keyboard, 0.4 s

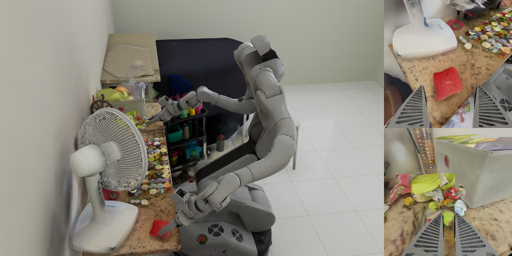R -264 1212 1839, -80 57 18, 22 -1 98, 24. L -95 1170 1014, -53 79 32, 52 0 85, 114. Base. Camera 1238, 0 56 83, 100 0 0

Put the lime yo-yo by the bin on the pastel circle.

R> d1 f2 z15 L> d1 f1 s1 x1
